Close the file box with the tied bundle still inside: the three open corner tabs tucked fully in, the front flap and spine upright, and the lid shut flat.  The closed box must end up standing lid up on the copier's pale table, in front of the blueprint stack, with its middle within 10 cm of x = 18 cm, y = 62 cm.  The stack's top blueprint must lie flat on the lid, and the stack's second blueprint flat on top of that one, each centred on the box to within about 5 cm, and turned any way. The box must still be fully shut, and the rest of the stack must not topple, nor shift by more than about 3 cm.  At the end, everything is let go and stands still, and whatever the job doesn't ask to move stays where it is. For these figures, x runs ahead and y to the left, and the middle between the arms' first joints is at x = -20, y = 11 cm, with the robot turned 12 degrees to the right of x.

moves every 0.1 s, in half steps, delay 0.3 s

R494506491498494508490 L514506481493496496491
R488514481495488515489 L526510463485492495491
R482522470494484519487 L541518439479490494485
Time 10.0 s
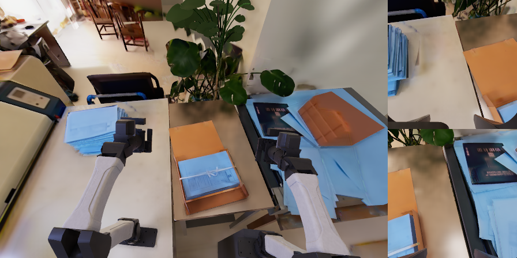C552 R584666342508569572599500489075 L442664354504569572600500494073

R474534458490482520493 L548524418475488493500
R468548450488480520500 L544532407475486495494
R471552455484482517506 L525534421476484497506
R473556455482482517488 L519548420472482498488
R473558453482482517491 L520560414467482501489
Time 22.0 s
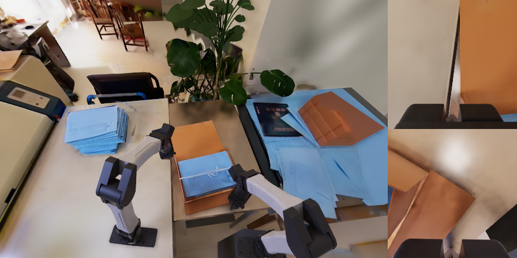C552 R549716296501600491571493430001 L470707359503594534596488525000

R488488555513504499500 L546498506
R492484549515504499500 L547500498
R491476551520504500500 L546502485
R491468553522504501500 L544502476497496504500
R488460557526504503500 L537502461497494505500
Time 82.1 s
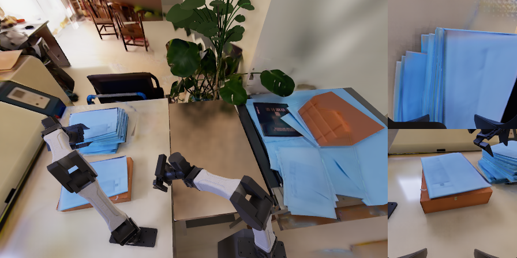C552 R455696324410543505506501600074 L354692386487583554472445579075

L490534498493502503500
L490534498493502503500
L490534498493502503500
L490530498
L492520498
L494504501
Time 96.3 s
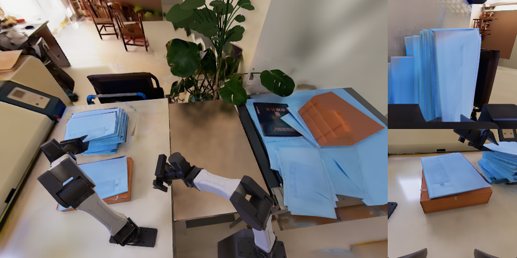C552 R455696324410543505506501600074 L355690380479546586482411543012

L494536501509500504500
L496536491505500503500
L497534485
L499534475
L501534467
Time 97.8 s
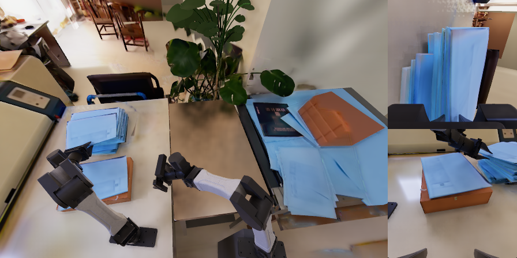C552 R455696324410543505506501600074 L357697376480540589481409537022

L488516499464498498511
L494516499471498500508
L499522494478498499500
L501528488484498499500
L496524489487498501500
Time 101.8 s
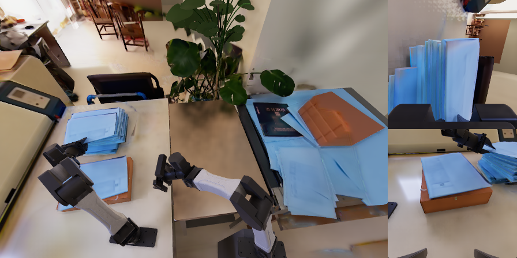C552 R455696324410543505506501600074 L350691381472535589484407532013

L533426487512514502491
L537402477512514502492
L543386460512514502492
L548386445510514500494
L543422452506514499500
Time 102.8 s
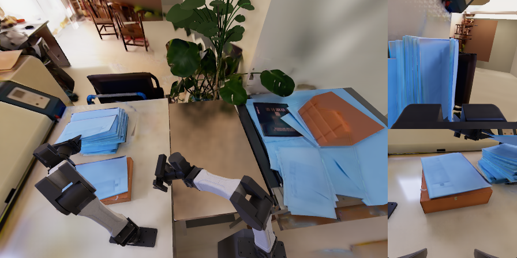C552 R455696324410543505506501600074 L353678375473531591484405527003

L524448493513512507498
L517454497513510507498
L506464499511506506498
L498478500507502506498
L494490501
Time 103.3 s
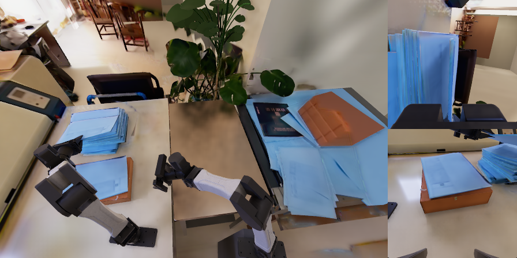C552 R455696324410543505506501600074 L356674374477528593485404525003

L494494501
L496496501
L496498501
hold
hold
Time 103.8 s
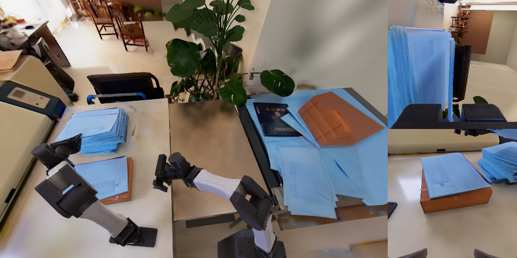C552 R455696324410543505506501600074 L356671374478525594488403523003

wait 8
L504500489498498500498
L509500477496498499498
L522496455494498499498
L529490439492498498498
L538488424492498498498
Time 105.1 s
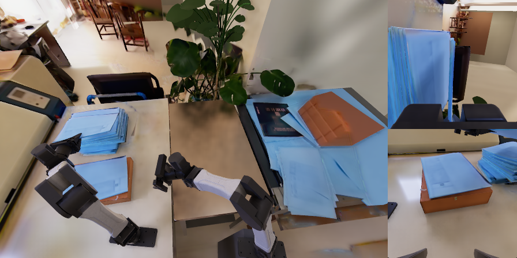C552 R455696324410543505506501600074 L356671373477525594488403523003

L544492419490502498498
L545504430490504498498
L549512431489508496498
L556518428489510494498
L555520432489510492498
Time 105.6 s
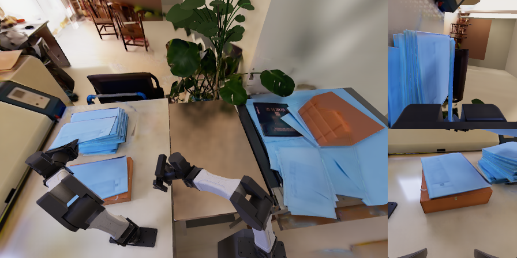C552 R455696324410543505506501600074 L360666359471525592487403523003

L556516428489510492498
L558514426489510492498
L559518433489512492498
L562520429490512490498
L564524430490514490498
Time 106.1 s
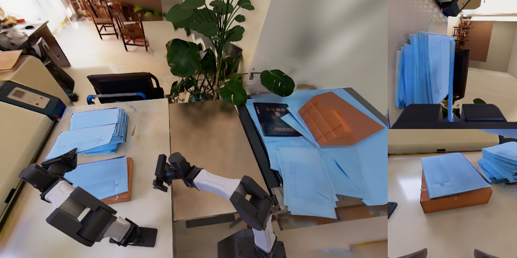C552 R455696324410543505506501600074 L366664345469528591487404525003

L563528434490512488498
L563530432491514486498
L568532430491514486498
L565532434491514484498
L569538433493514484498
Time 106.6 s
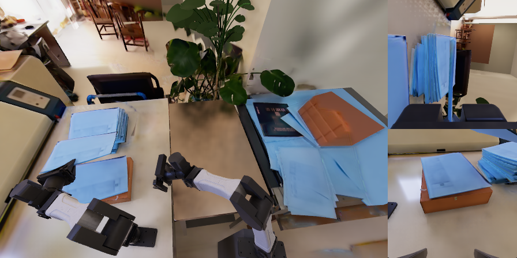C552 R455696324410543505506501600074 L372662331467531589488405528003

L574540432493516482498
L572542439495516483498
L573554444498518481498
L574564448500518482498
L570562458502518482498
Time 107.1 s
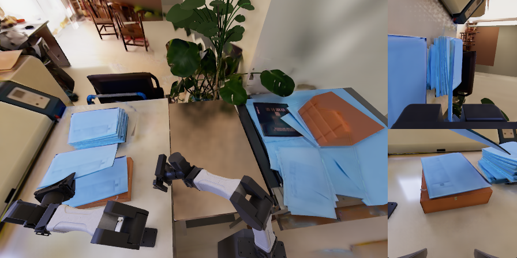C552 R455696324410543505506501600074 L377665315464536586487407534003

L560570476500518482498
L550574496498518481498
L542580505496516479514
L534582505497512477506
L523574505494510480512
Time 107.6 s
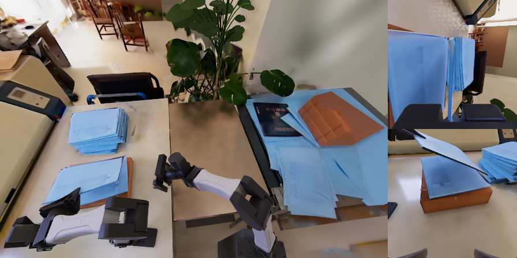C552 R455696324410543505506501600074 L383676306466542584487409540003

L518570504491508484500
L515560507485508485517
L514554509483506484506
L512546511475506481515
L512540509468504477509
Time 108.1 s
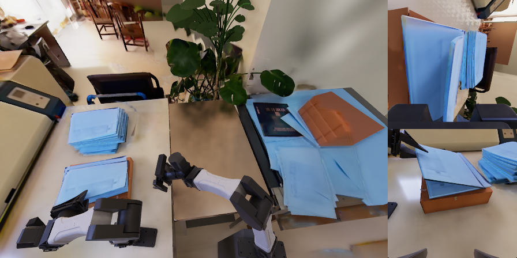C552 R455696324410543505506501600074 L385686306470547583483412544019

L514530501461502471516
L514518493456500468509
L520516474459498469510
L531522459466498466500
L543522450476498466500
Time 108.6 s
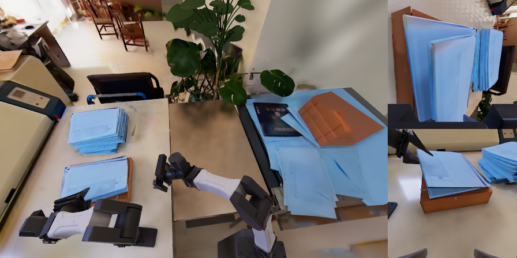C552 R455696324410543505506501600074 L384688307472561574484421559046

L548514445484502470500
L546482455489506475500
L545452469494510478500
L545434479496512481500
L547430481496510479500
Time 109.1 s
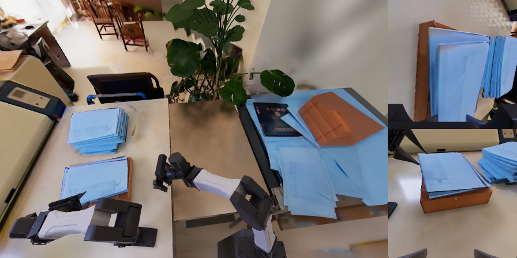C552 R455696324410543505506501600074 L384687299472572564475431568047

L551456490499510475500
L550482496499510475500
L549504500501510474500
L543508501501508478500
L535508501500508480500
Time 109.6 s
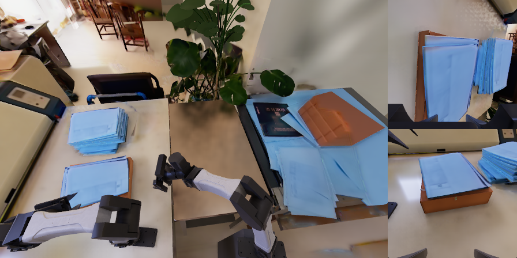C552 R455696324410543505506501600074 L385674296472573562477432569047

L530506502502508482500
L526506501501506484500
L520504502501504486500
L514502501501502488500
L508500502502502492500
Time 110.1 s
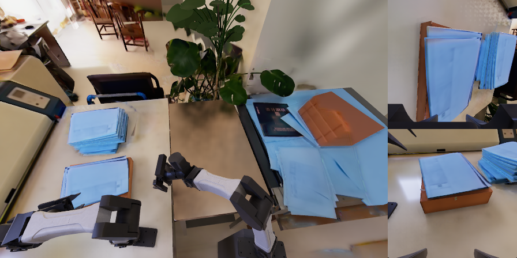C552 R455696324410543505506501600074 L388675296477574563475433570047

hold
hold
hold
hold
hold
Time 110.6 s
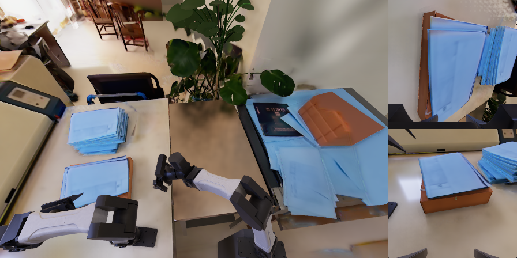C552 R455696324410543505506501600074 L390675296483575563473435570047

hold
hold
hold
hold
hold
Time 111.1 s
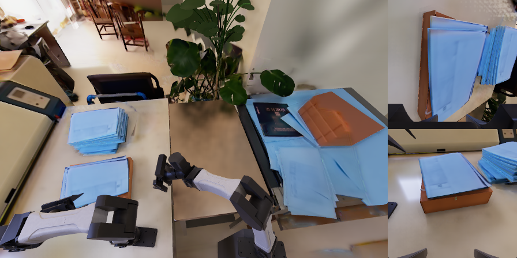C552 R455696324410543505506501600074 L390675296483575563473434570047

hold
hold
hold
hold
hold
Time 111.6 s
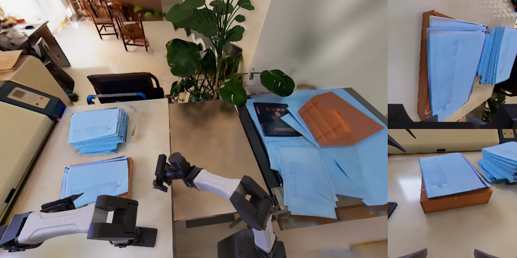C552 R455696324410543505506501600074 L390675296483575564473434570047

done
